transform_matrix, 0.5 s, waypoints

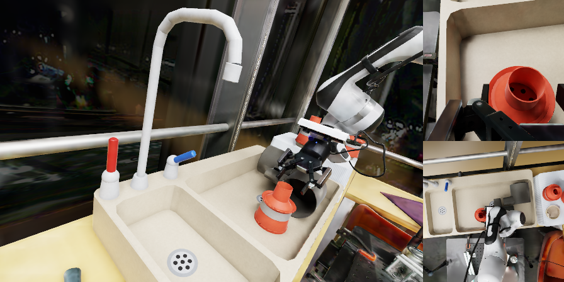R 498 1 158, 0 71 -70, 100 -3 -2, 78. Camera 313 576 428, 64 -69 -34, -66 -72 23
matrix: 0.038 0.999 0.004 0.498 0.700 -0.030 0.713 0.001 0.713 -0.025 -0.701 0.158; gripper: 0.078

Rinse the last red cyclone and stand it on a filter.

matrix: 0.021 1.000 0.021 0.503 0.691 -0.030 0.722 0.013 0.723 0.000 -0.691 0.139; gripper: 0.077
